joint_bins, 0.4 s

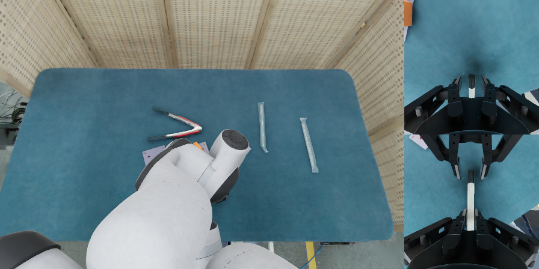R joints 31 10 18 -153 -60 154 90, 273 36 36, 29 -17 -94, -51 -86 0, 13. L joints -46 22 10 -131 -7 132 -45, 354 -11 35, -29 19 -94, -52 -86 -1, 40. Camera 248 2 856, 37 1 -93, 6 -100 2

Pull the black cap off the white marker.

128 128 128 128 128 128 128 0 128 128 128 128 128 128 128 120
